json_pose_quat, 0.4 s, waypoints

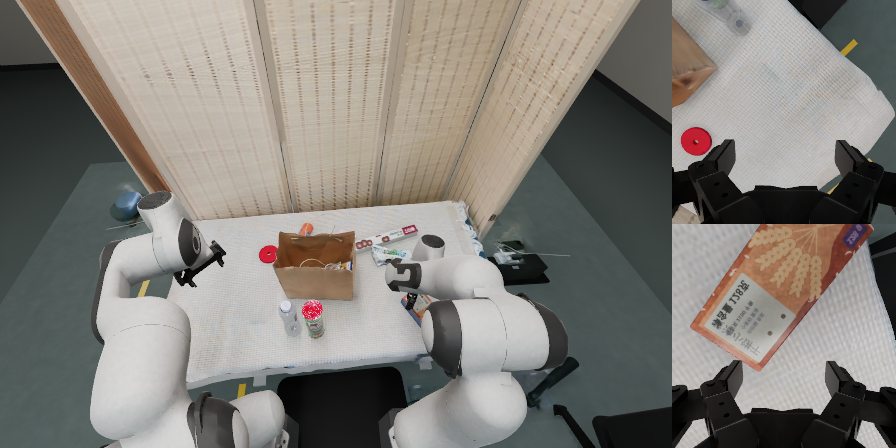R 412 -283 104, -12 5 -99, -92 37 13, 72. L 391 382 373, 0 0 -100, -71 70 0, 85. Camera -55 0 1165, 62 -1 -79, -3 -100 -1
{"right": {"position": [0.412, -0.283, 0.104], "rotation": [0.035, 0.559, -0.827, -0.054], "gripper": 0.072}, "left": {"position": [0.391, 0.382, 0.373], "rotation": [0.002, 0.385, -0.923, -0.001], "gripper": 0.085}}

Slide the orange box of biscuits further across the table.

{"right": {"position": [0.484, -0.292, 0.097], "rotation": [0.084, 0.282, -0.955, 0.018]}}
